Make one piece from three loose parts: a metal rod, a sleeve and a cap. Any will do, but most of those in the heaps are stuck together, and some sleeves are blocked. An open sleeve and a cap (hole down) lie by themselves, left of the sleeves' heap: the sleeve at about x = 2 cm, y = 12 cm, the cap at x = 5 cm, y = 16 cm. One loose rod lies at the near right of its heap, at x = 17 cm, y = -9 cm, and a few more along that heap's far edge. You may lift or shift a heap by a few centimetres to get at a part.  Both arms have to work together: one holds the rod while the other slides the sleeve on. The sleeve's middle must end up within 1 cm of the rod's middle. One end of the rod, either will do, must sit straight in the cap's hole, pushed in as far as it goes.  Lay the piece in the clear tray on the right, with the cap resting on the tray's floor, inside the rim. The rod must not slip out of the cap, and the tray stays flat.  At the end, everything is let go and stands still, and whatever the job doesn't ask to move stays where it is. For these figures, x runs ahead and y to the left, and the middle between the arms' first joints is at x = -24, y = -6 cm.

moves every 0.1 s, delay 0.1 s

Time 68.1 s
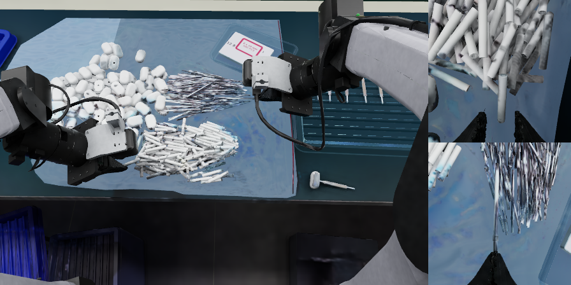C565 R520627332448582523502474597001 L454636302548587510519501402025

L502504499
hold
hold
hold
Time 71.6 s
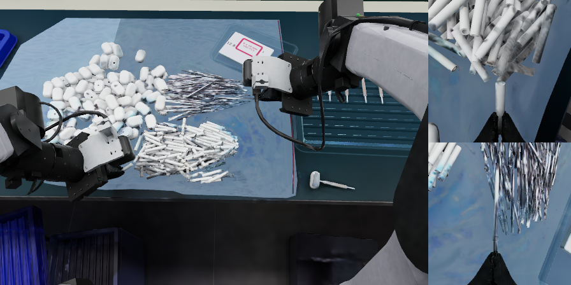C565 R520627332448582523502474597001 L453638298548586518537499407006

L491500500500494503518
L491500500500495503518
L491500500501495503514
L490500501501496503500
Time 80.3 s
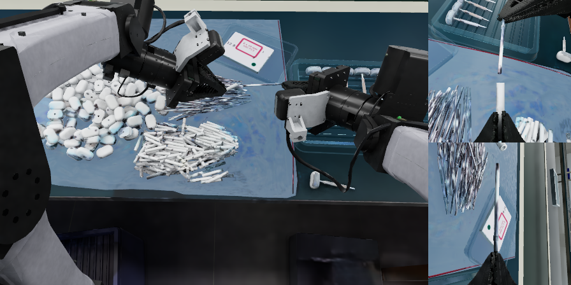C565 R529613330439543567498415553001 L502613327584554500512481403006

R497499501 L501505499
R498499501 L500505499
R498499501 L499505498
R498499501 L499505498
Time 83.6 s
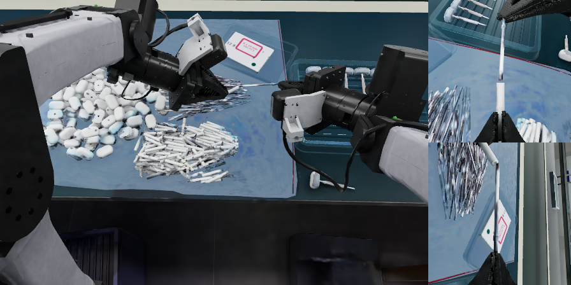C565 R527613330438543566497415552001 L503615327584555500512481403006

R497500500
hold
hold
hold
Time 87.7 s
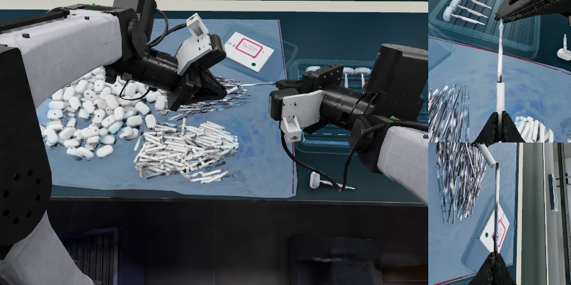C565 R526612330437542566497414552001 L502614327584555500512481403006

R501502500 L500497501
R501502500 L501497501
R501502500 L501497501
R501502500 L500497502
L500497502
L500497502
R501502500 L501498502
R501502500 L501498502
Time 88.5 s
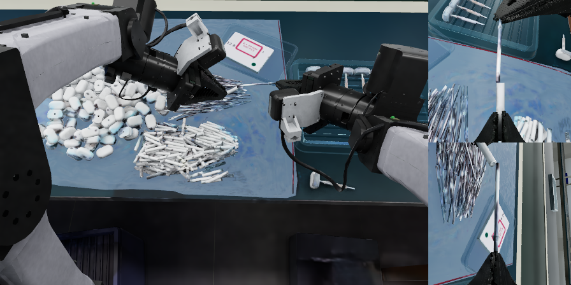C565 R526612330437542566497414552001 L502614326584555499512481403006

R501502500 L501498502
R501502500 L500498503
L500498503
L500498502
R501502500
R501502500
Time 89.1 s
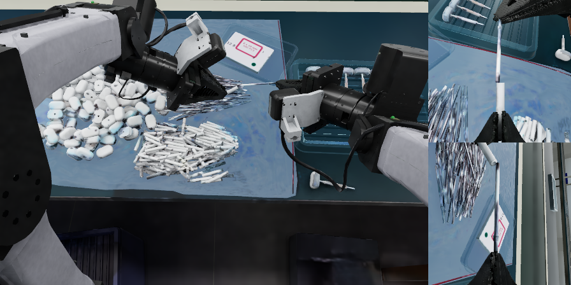C565 R526612330437542566497414552001 L502614326583555499512480403006

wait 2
R501501500 L500499502
R502501500 L500499503
R502501500 L500499504
R503500500 L500499505
R502501500 L500500505
L500502503
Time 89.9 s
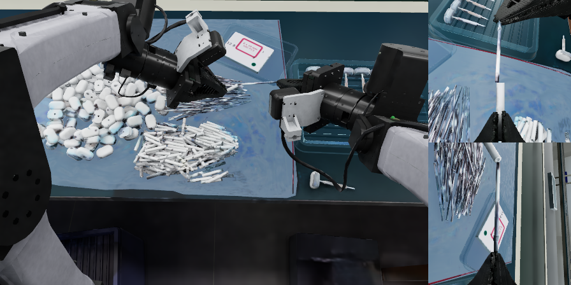C565 R526612331438542567497414551001 L502613327583555499512481403006

L500503503
R501498501 L498511499
R501497502 L497515497497499503496
R501497502 L497515498497499504496
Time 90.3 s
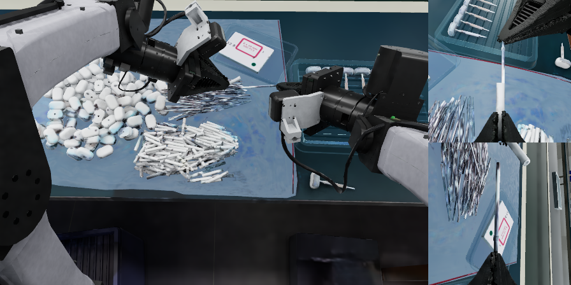C565 R526613330438544565497416554001 L503610328585552500510484402006

R501497502 L497515497497499503496
R500496502 L497514497496499503496
R499497502 L497514497496499503496
R499497502 L497513497497499503496
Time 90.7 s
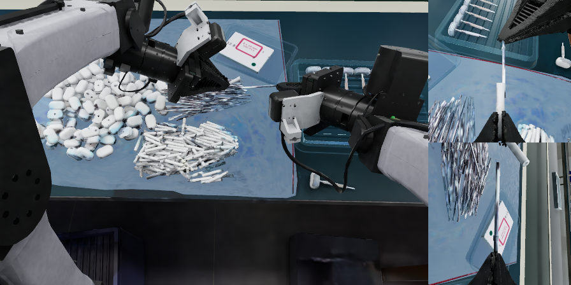C565 R526613330438544565497416553001 L503610328585552500510484402006

R499497502 L497512498497499503496
R500496502 L498509499497499502496
R500496502 L499505501
R500496502 L500504500
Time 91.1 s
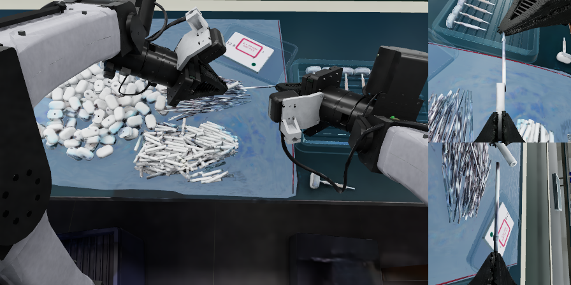C565 R526614330437544565497416554001 L502612328584554500511483402006

R501496502 L500502501
R501497502
R501498502
R501498502
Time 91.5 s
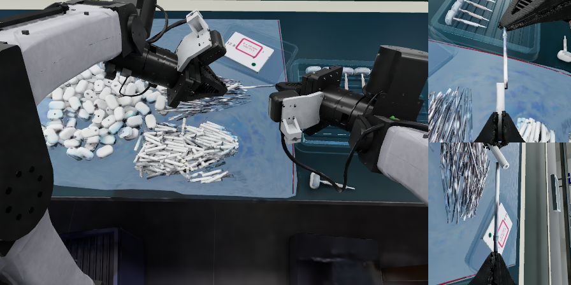C565 R526613330437543565497415553001 L502613328584555500511482402006

R501498501
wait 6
R503500501
R505500501500501500500
R507500501499502500500
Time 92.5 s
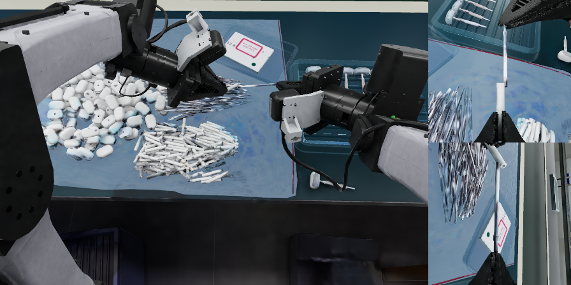C565 R526613330437542565497415552001 L502613328584555500512481402006

R507501501
R504502500
R501504498
R499506496
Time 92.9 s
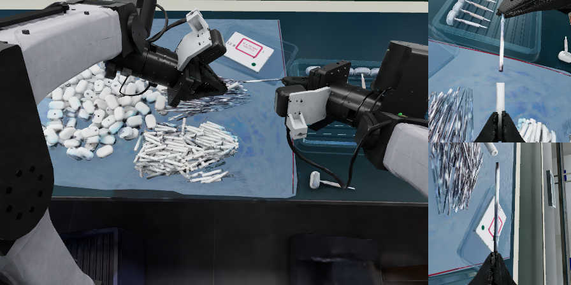C565 R529611332439541567497414551001 L502613328584555500512482402006

R499506496
R499506496
R499506496
R499506496
R499505497
R499504497
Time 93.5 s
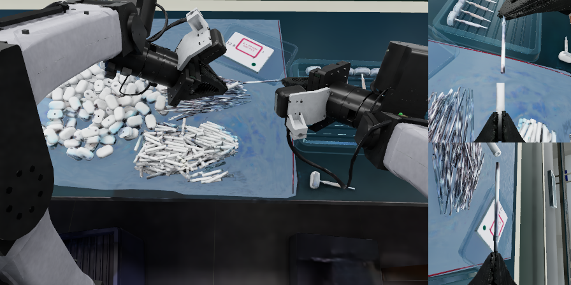C565 R529612331439542567497414551001 L502613328584555500512482402006

R499503498
R499503499
R499502499
hold
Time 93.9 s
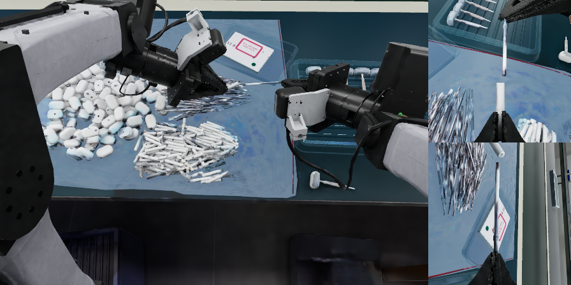C565 R528612331438543566498415553001 L502613328584555500512482402006

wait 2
L501501498
L501501498
L502502497
L503503495
L502503495
L502504494
L502504494
L502504494
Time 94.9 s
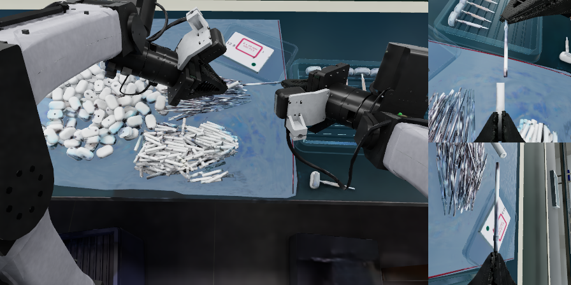C565 R528612331438543566498415553001 L503613329584554500512482402006

L502504493
L501504493
L501503494
L500500497
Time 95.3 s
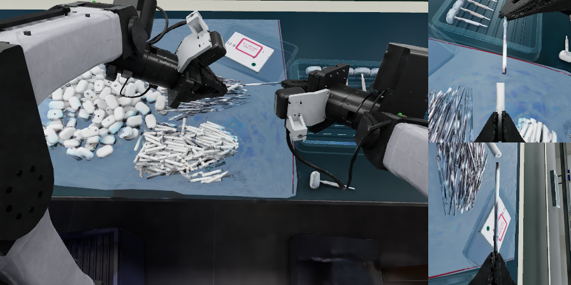C565 R528613331438543566498415553001 L502614328584555500512481403006

L501498499
L500497500
L500497499
L500496499
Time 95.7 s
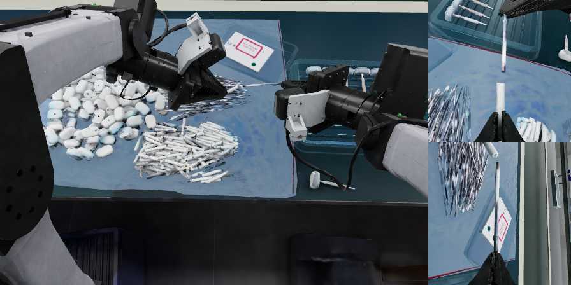C565 R528613330438543566498415553001 L502615327584555500513480403006

L500497499
L500496500
L500496500
L500497500
L500498500
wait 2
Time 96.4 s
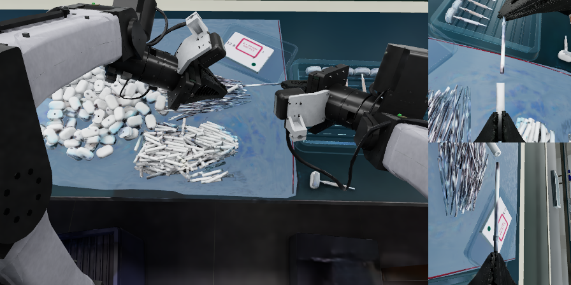C565 R528613330438543566498415553001 L502614327584554500512481403006

hold
L501500499
L501500498
L501500498
L501501498
L501501499
L502502499
hold
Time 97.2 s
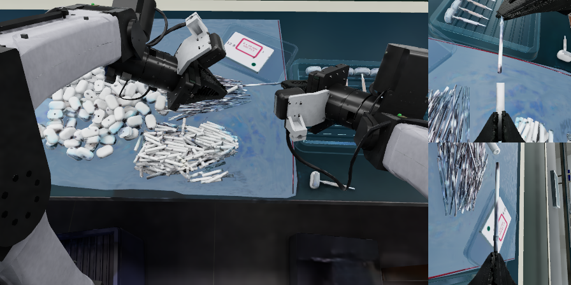C565 R528613331438543566498415553001 L502614327584554500512481403006

hold
hold
hold
hold
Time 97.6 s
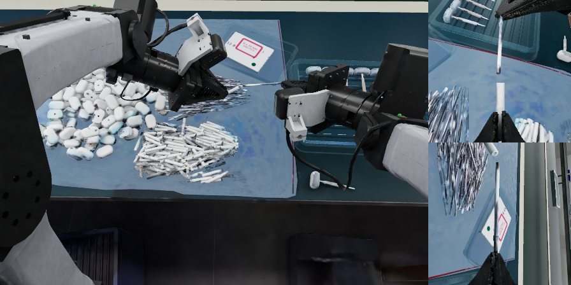C565 R528613331438543566498415553001 L503614327584554500512481403006

hold
R499500500
R498500500
R497500500
R497500500500500500500
R495499500501499500500
R494499500
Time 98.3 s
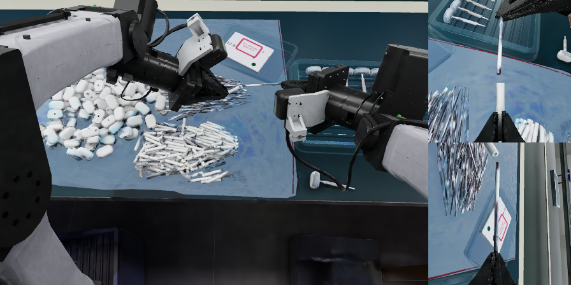C565 R528613330438543566498415553001 L503614327584554500512481403006

R493499499
R493499499500498499500
R495499500
R496498501
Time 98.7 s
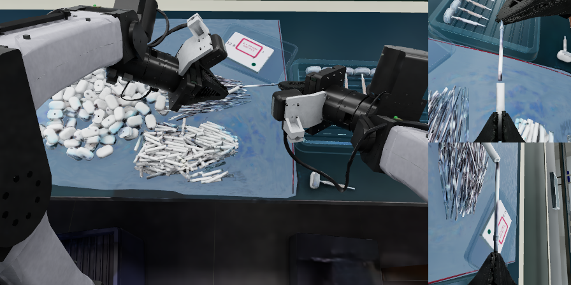C565 R527613330438543566498415553001 L503614327584554500512481403006

R497498501
R497499501
R497498501
R498498501
hold
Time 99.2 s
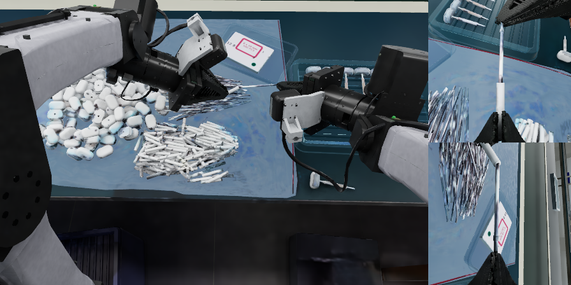C565 R526613330437543565497415553001 L503614327584554500512481403006

hold
R500498501
R500498501
R500498501
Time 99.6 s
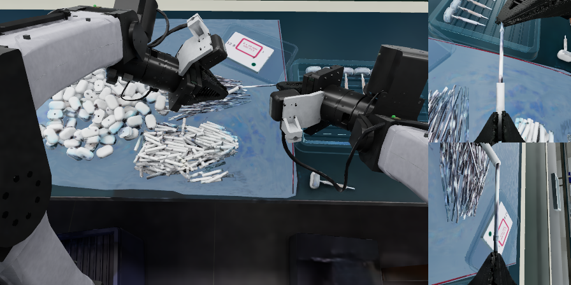C565 R526613330437543565497415553001 L503614327584555500512481403006

R500498501
hold
hold
hold
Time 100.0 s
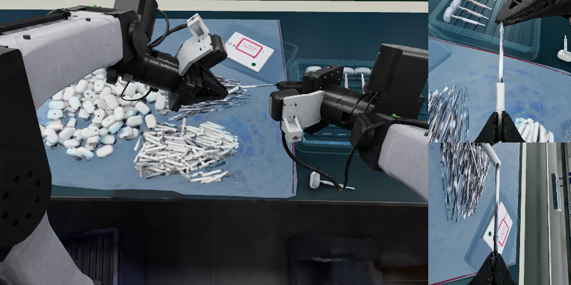C565 R526613330438544565496415553001 L503614327584555500513481403006

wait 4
L500499500
L499498500
L499498501
L499497501
L499497502
L499497502
L499497502
L499497502
L500497502
L500497502
L500497502
L499497501
L499498501
hold
hold
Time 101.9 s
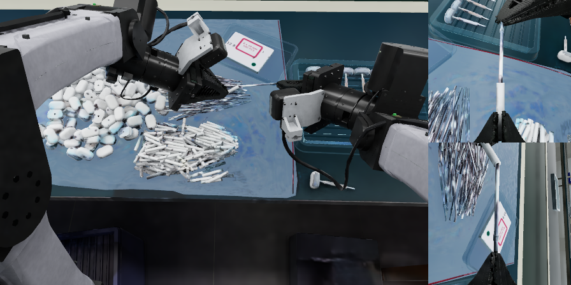C565 R526613330438543565496415553001 L503614327584555500512481403006

L501498501501501503496
L501498501500502506496
L500498501500503510496
R500504498 L501499501499504513496
R500507497497501501500 L501502500498504515496
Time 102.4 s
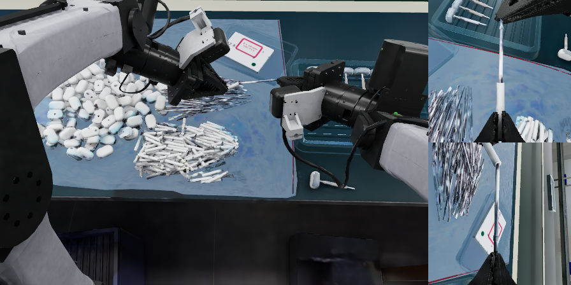C565 R526611331437542566496414550001 L503612328582558500513482402006

R500509496496501501500 L502504499497505515496
R501511496496501500500 L503507498496505515496
R501512495495501500500 L503509498496505514496
R501512496495501500500 L504510498496505514496
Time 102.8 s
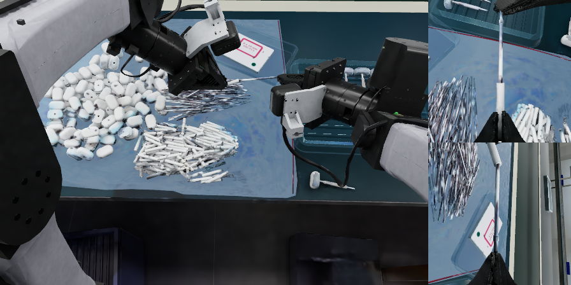C565 R526610331437540566496413549001 L502610328570572497512485402006

R501511496496501500500 L505510498495505514496
R501510496496501500500 L506510497495505514496
R500510496496500500500 L506510497495505514496
R500509496497500500500 L506510497495505513496
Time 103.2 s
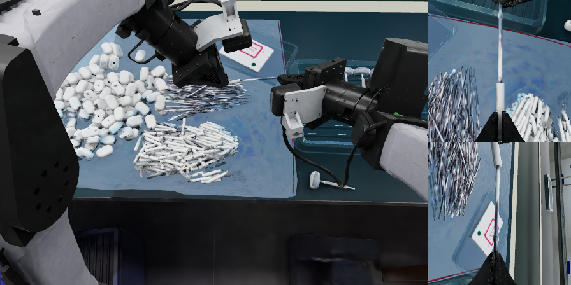C565 R526610331437541567496413549001 L503609328558581494511485402006

R500508497 L507510497495505512496
R500507498 L507510497496503508496
R500505499 L507510498497502504496
R500503499 L507508499
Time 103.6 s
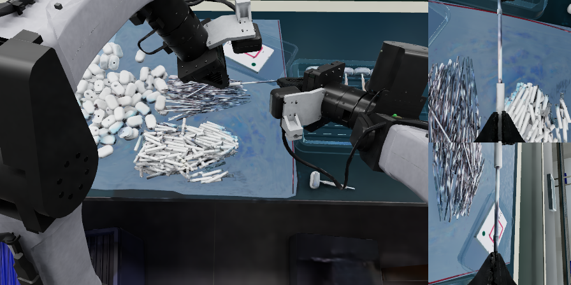C565 R526611331438542566497414551001 L503610328548587491510484402006

L507507499497501500496
L507507499497501499496
L507507499497501499496
L507506500
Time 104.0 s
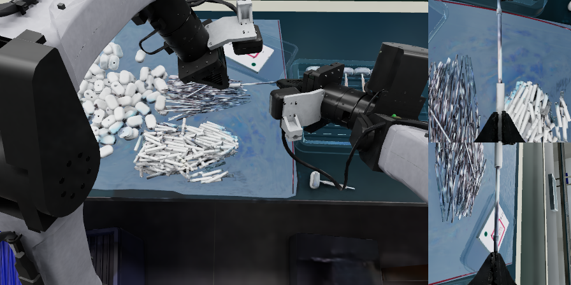C565 R526612331437542566497415552001 L503610328547588490509484402006

L507504500
R500496501 L505502501
R500496502 L503501501
R500495502 L502501501
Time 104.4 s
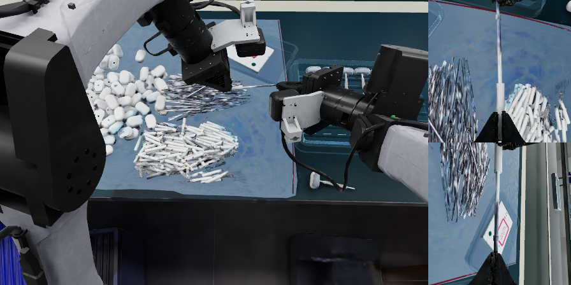C565 R526613330438543565497415553001 L504611328546588488508482402006

R500495502 L502501501
R500496502
R500496502
R500496501
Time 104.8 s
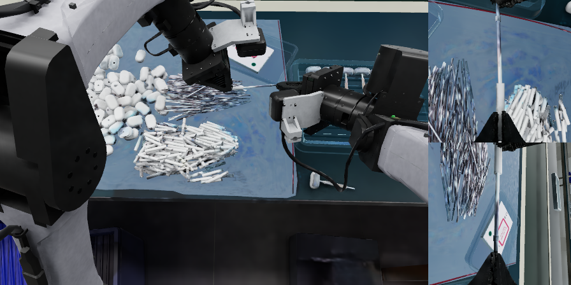C565 R526613330438543565497415553001 L504611327547587488508482402006

R500497501
R500497501
R500497501
R500497501
R500497501
R499497501
R499497501
R500497501
R500497501
R500497501
R499497501 L499502499500499503496
R499497501 L500503499500497505496
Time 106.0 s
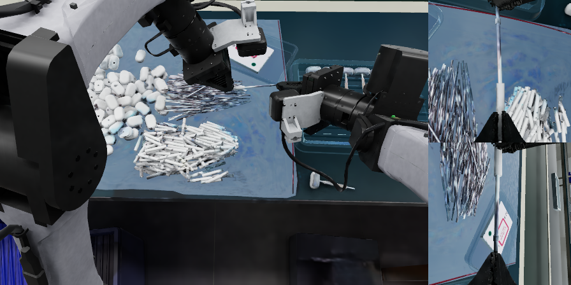C565 R526613330438543565497415553001 L505611328548587487508481402006

R500497501 L500503499500498504507
R500498501 L498503500500499503500
R499498501 L498503500500501501500
R499498501 L500503501500502500500
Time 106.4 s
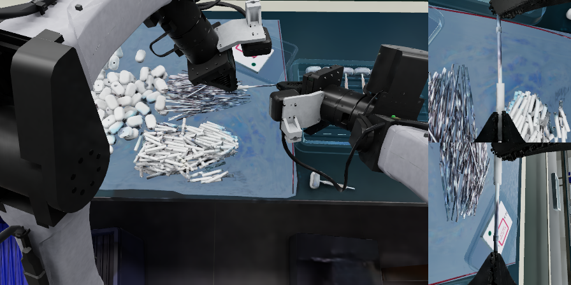C565 R526613330438543565496415553001 L506611328548587488509482402006

R500497501 L502503502500504499500
R500498501 L505503502501506498500
R499498500 L509503502501505496500
R498497500 L511503502501503496500
R497497500 L514503501501501495500
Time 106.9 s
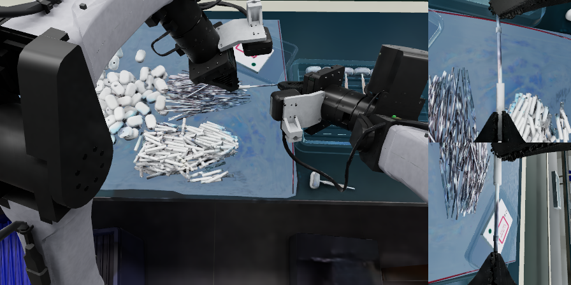C565 R527613330439544566497415553001 L507612328548587487508481402006

R497497500 L518503500501500494500
R497497500 L521503501501501495500
R496497499 L522502501501502496500
R496497499 L519502500500502498500
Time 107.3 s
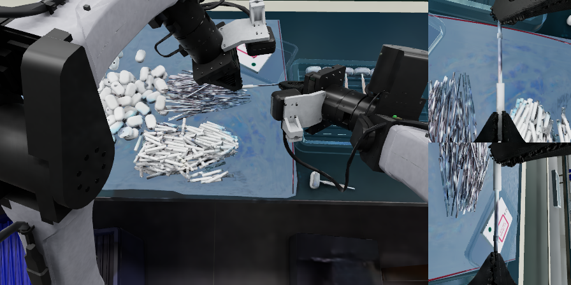C565 R528614331439544566496415553001 L509612329550586488509482402006

R495497499 L521501501500502499500
R496497499 L520501501500502501500
R496497500 L516501500
R497498500 L510501499499499504500
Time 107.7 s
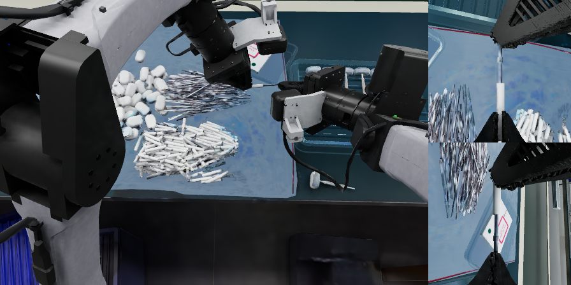C565 R527613330438543565496415553001 L514612329550586488507482402006

L504501499499497506500
R502500502 L501502500499497505500
R505500503 L498503501499498505500
R506501503500503499500 L496504501499499504500
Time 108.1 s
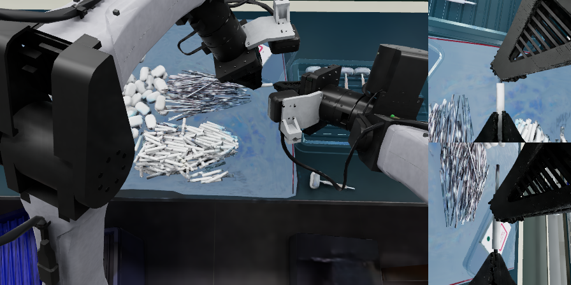C565 R525613330435542564496415552001 L517611329549586489509482402006

R505501503500503499500 L495504501499499504500
R505502502500503499500 L494504500499499504500
R505502502 L494504500499499504500
R505501502 L494504500499499504500
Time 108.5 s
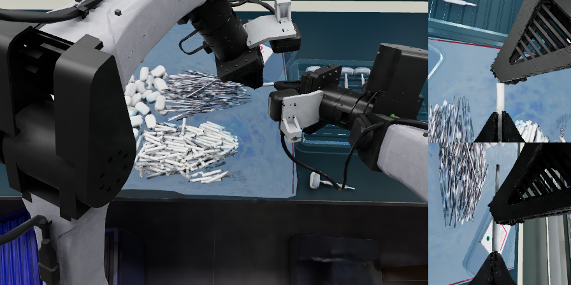C565 R525612330436542564497415553001 L518611329549586489509482402006

R504502501 L494505499499500504500
R504502501 L493504499499500504500
R503501501 L493504499500500504500
R503501500 L494504498500500503500
